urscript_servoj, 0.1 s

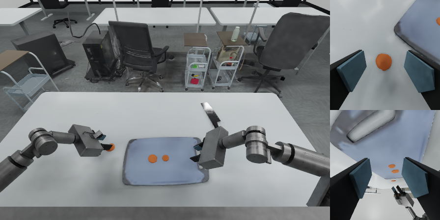R joints 139 -72 17 98 49 -64 4, 404 -134 97, 21 49 -85, -93 38 -1, 49. L joints -101 -68 124 -105 -33 64 14, 481 292 66, 40 -47 -79, -77 -64 0, 61. Torso joints 18. Base. Camera 71 0 729, 69 0 -73, 0 -100 0
servoj([2.4183, -1.2558, 0.2988, 1.7125, 0.8516, -1.1234, 0.0713]) # right
rq_move(104) # right
servoj([-1.7626, -1.1877, 2.1664, -1.8253, -0.5772, 1.1091, 0.2410]) # left
rq_move(64) # left
set_torso([0.018])
set_base([0.000, 0.000, 0.0000])

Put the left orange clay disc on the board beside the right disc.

servoj([2.4037, -1.2558, 0.3216, 1.7140, 0.8498, -1.1391, 0.0560]) # right
rq_move(105) # right
rq_move(62) # left
set_base([0.000, 0.000, -0.0002])
